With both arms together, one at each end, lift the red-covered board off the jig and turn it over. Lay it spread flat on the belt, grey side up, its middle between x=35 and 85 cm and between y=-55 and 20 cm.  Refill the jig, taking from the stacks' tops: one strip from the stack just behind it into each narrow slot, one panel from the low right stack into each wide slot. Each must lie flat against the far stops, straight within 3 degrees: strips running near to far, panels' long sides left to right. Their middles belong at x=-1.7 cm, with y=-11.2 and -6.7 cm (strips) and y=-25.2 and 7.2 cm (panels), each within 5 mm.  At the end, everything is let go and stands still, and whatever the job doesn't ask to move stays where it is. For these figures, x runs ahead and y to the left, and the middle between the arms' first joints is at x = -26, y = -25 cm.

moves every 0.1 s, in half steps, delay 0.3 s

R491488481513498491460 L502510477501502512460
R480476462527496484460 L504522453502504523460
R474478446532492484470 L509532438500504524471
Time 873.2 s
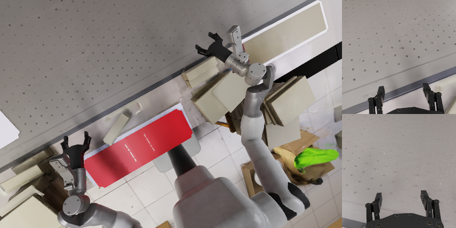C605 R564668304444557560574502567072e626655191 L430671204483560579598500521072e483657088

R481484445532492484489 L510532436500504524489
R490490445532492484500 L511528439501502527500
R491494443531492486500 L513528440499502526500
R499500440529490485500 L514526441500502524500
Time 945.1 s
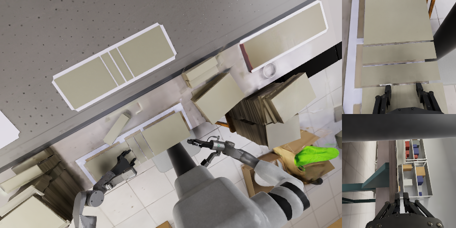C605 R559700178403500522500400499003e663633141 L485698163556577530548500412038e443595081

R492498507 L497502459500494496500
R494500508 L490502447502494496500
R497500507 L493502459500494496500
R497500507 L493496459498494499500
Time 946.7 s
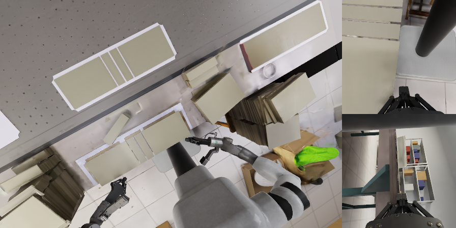C605 R556700180401500517500400501000e662636144 L476700132550577540562500421000e460586057

R500498504 L501498516
R500498504 L501496516
R499498506 L501496516
R499498506 L501496516
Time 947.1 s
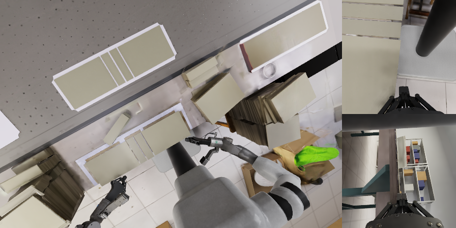C605 R555700180401500517500400501000e662636144 L475701133550577539561500421000e457586060

R500498504 L502496514
R500498504 L502494514
R499498506 L503494512
R499498506 L504494511
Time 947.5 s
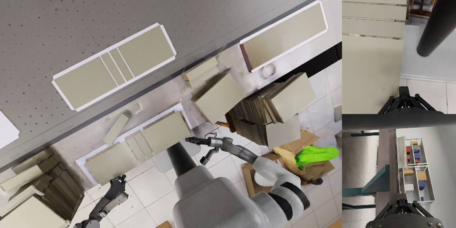C605 R555700180401500517500400501000e662636144 L475702135550577539561500421000e456586061

R500498504 L504496511
R500498504 L504496511
R499498506 L504494511
R499498506 L502494510
R500498504 L502494510
R500498504 L502496510
R499498506 L502496510
R499498506 L500496509
R500498504 L501496507
R500498504 L501496507
R499498506 L501496507
R499498506 L501496507
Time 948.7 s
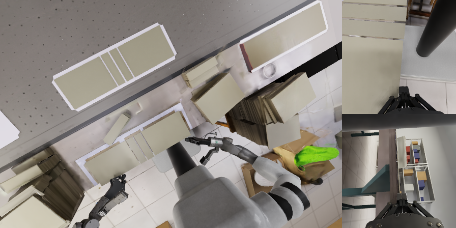C605 R555700180401500517500400501000e663636144 L475701135551577539561499421000e456586061

R500498504 L498496508
R500498504 L498496508
R499498506 L499496506
R499498506 L499496506
R500498504 L499496506
R510498489502502501520 L509496491502500501520
R516498474502502501520 L515496476502500501520
R533498471498500499515 L514474484500500500516
R546494477 L507452499500500500505
R546492486 L509454513
R537494486 L510466522e502484501
R532494488 L511474523e494486508
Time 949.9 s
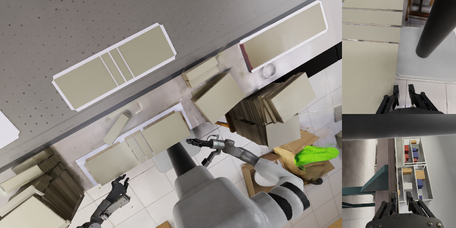C605 R560699177402499518501400500019e664633143 L477697134551577540561501421019e459584059

R519498491 L508490506
R507500494 L508492502
R503500495 L509490504
R503500495 L508488506
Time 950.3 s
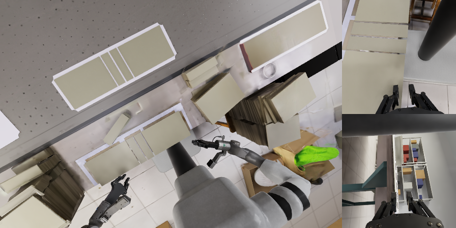C605 R567698176402500518500400500019e667629143 L478690139550576541561502421020e461582057

R502500496 L505490504
R500500496 L504492502
R500500496 L505494503e495490506
L505492503e495490506
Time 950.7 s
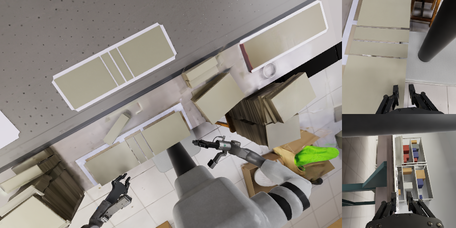C605 R567698176402500518500400500019e668628143 L479688141550576540561502421020e461582057

L507496499
L504500495
L503502493
L503502493
